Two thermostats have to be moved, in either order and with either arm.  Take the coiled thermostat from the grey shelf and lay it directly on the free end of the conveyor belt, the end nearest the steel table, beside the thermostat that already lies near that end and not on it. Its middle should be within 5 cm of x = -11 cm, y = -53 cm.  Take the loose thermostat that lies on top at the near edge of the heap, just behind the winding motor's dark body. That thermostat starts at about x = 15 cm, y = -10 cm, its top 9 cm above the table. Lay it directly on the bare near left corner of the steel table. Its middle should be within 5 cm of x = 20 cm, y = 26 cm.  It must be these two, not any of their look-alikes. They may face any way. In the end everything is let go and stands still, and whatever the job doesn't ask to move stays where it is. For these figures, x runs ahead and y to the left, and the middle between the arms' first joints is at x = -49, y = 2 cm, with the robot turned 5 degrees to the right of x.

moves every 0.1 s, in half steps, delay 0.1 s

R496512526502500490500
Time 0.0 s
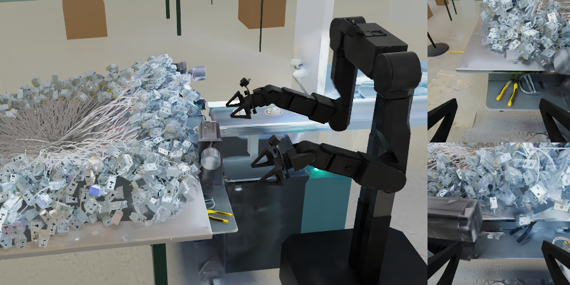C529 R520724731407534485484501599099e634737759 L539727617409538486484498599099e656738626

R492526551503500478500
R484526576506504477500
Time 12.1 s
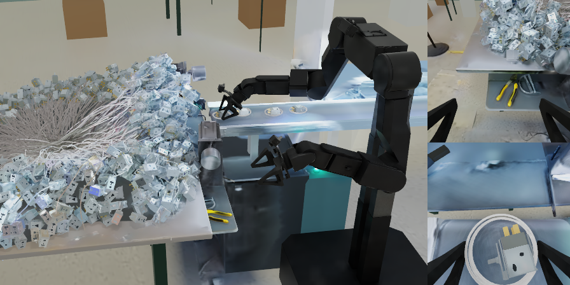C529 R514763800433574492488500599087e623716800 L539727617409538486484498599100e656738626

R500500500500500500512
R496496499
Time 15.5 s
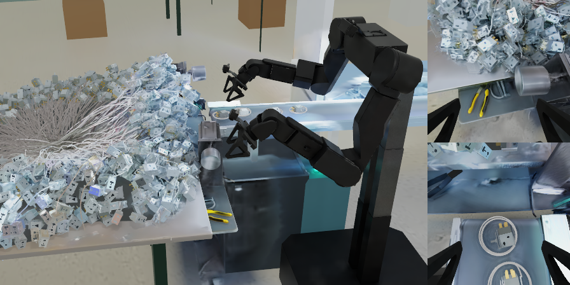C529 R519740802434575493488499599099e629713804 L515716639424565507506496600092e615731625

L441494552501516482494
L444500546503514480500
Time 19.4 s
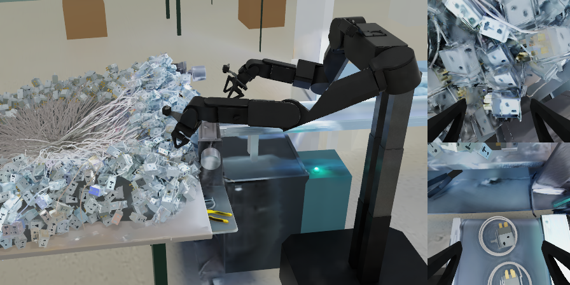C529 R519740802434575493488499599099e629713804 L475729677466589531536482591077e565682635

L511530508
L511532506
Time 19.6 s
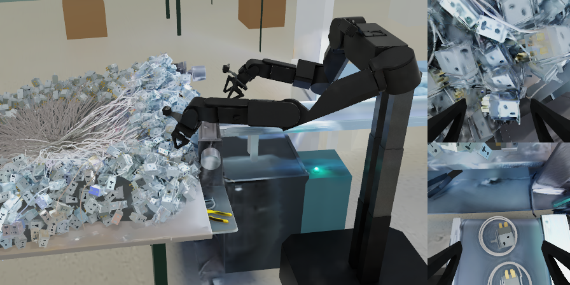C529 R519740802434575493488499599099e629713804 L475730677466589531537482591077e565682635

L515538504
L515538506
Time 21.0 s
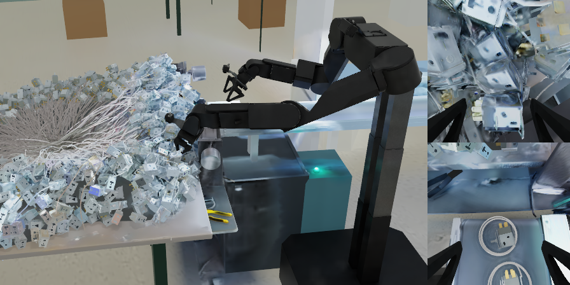C529 R519740802434575493488499599099e629713804 L477737679467589531537482591077e566684636

hold
hold
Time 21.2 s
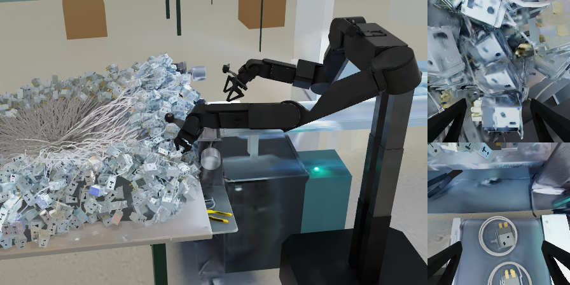C529 R519740802434575493488499599099e629713804 L477737679468589531537481591077e566684636

hold
L500500500500498500460
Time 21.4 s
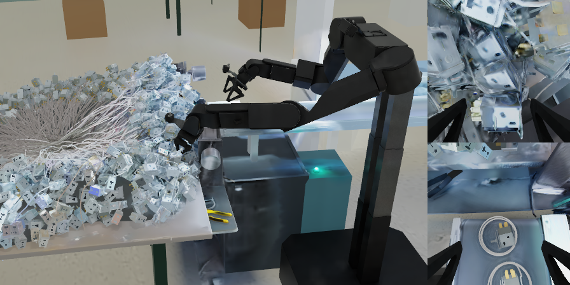C529 R519740802434575493488499599099e629713804 L477737679468589532537481591077e566684636

L500500500500498500460
L502500502500500500469
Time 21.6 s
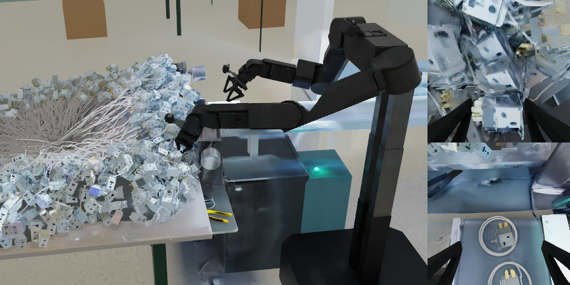C529 R519740802434575493488499599099e629713804 L477738679467589531536481591057e566684636

L502498502500502500480
L500498502500500502480
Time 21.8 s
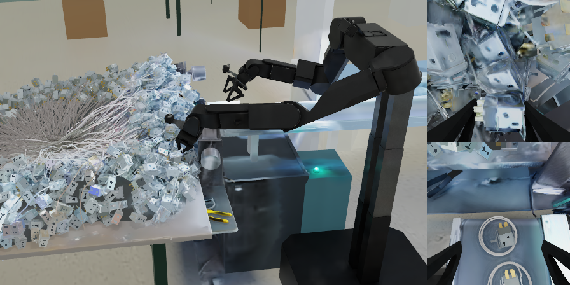C529 R519740802434575493488499599099e629713804 L477738679467589531536481591051e566684636

L500498502500500500480
L499498504
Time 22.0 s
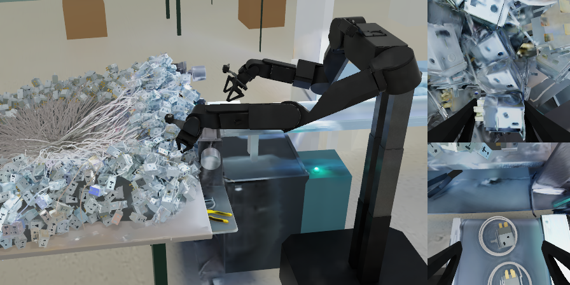C529 R519740802434575493488499599099e629713804 L477738679467589531536481592051e566684636

hold
L499498496
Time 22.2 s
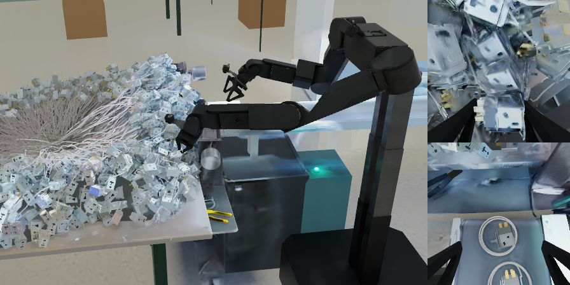C529 R519740802434575493488499599099e629713804 L477738679467589531536481591051e566684636

L499498496
hold
L496488499
L494480497
L491466495
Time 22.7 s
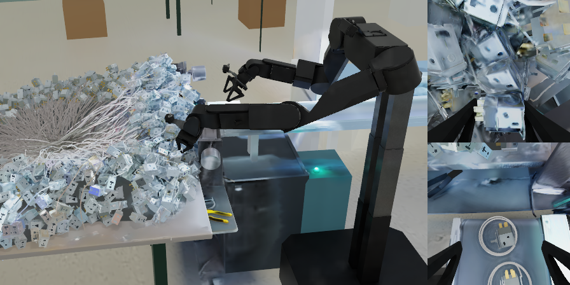C529 R519740802434575493488499599099e629713804 L477738679467589531536481591051e566684636

L486454496
L485440494
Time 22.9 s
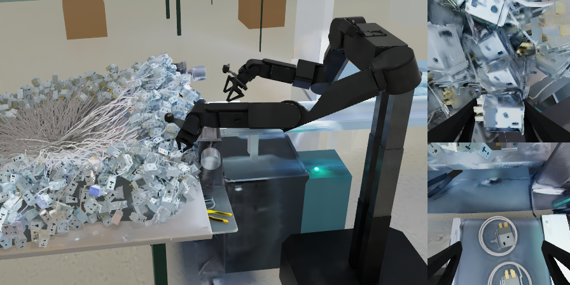C529 R519740802434575493488499599099e629713804 L478736678469590530536481592051e566683636

L485424494503500507490
L489398480500496510490
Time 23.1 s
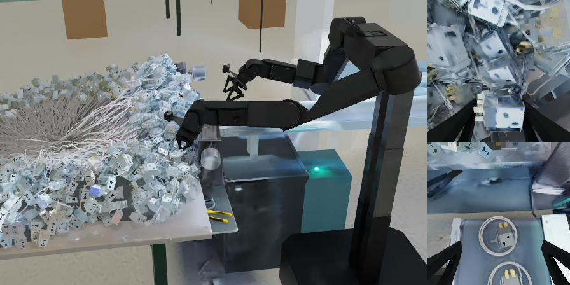C529 R519740802434575493488499599099e629713804 L478733678471591530536481591051e565682635

L496386461496492510490
L501412443496494510490e511504441
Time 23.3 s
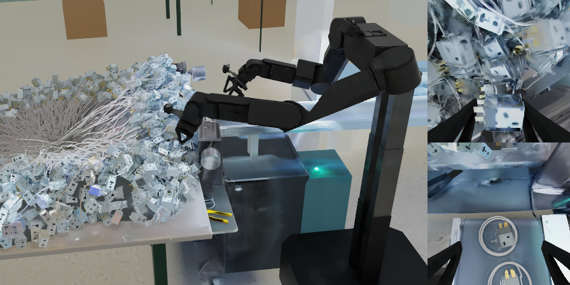C529 R519740802434575493488499599099e629713804 L478724676471591528534483592051e566683633

L508452434497494508490e514506437
L514476421489494504490
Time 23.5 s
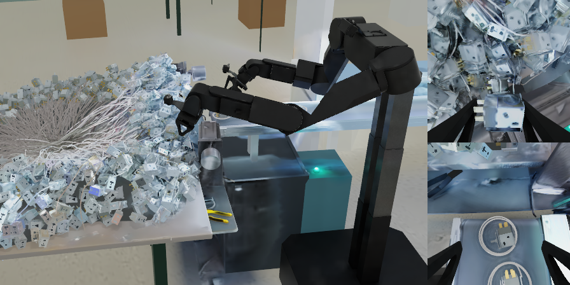C529 R519740802434575493488499599099e629713804 L479716671468591527532483593051e567683628

L509484453495496503490
L508488461497496504490
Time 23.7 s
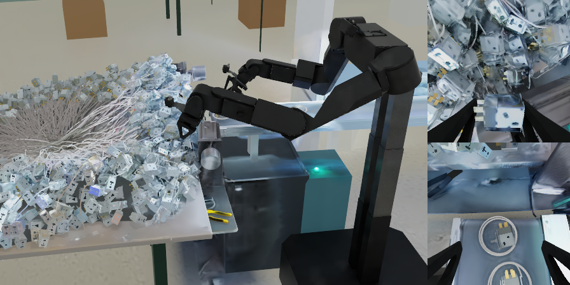C529 R519740802434575493488499599099e629713804 L480715662468592523529487595051e568684622

L512492447498496502490
L515494431495496503490e519504442
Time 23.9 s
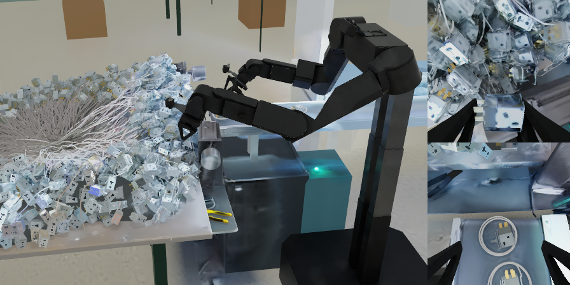C529 R519740802434575493488499599099e629713804 L481714660468592522529488595051e569684619

L508498434496494501490e515494446
L508498434491494503490
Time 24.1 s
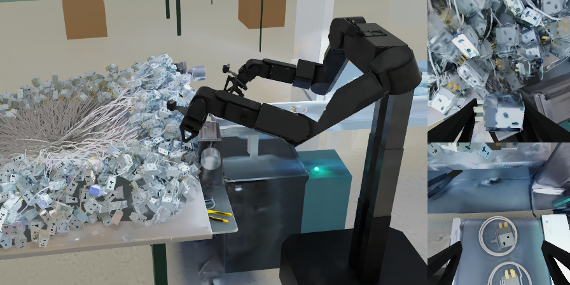C529 R519740802434575493488499599099e629713804 L483715650468593519526489596051e571685613

L511496441495496503490
L514494437495496503490
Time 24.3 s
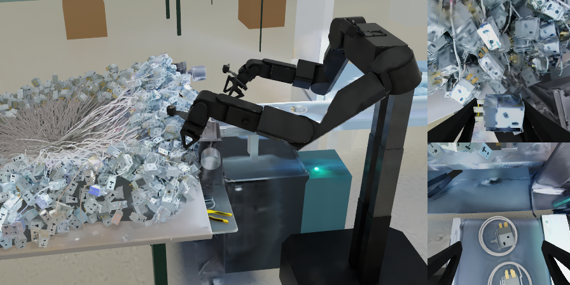C529 R519740802434575493488499599099e629713804 L483715646467593518525490596051e572684610

L513500445496494501490
L509506441498494502490e517490454
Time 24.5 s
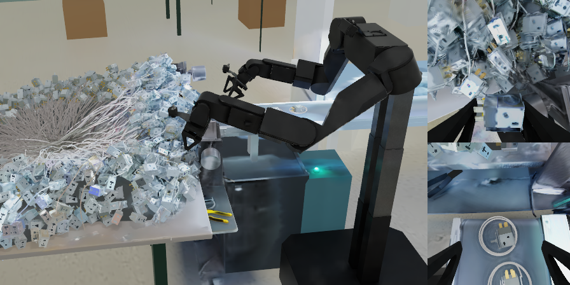C529 R519740802434575493488499599099e629713804 L485715641467593515524492597051e574685607

L511506443498496502490e518486452
L511508417488494502490
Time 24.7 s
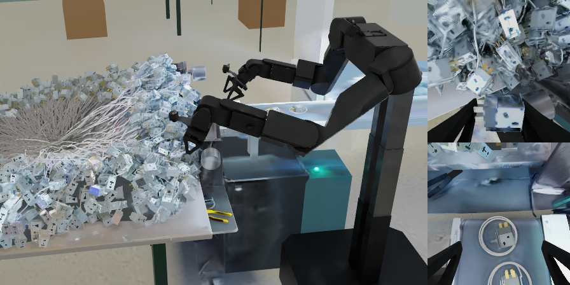C529 R519740802434575493488499599099e629713804 L486717637468594516523491597051e576685603

L505496440493494503490
L505504452495496503490
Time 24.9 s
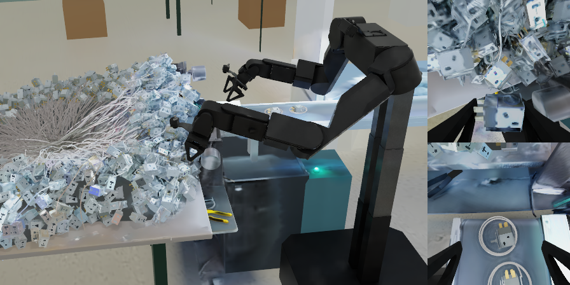C529 R519740802434575493488499599099e629713804 L487718628468594512519494598051e577684599

L506514446495496503490
L512524435494496501490e520490463
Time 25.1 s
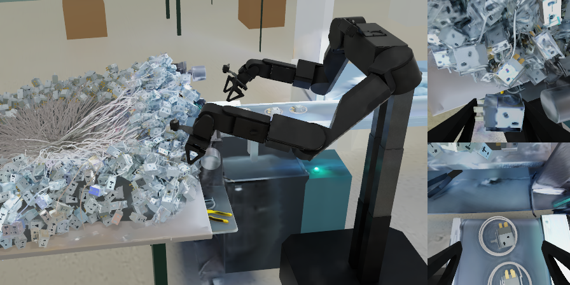C529 R519740802434575493488499599099e629713804 L487719624467594511519495598051e579683596

L512520439494494499490e516484464
L510522435490494498490
